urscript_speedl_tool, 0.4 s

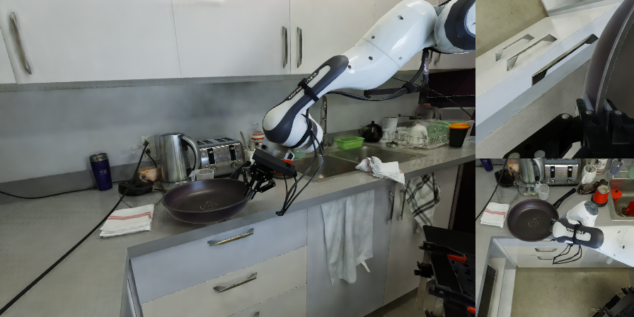R 17 323 738, -48 87 2, -87 -48 9, 10. Camera 573, -2 25 97, 100 7 0

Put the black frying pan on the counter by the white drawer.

speedl(in_tool([0.000, -0.008, 0.027, 0.00, 0.00, -0.01]), a=5)
rq_move(245)
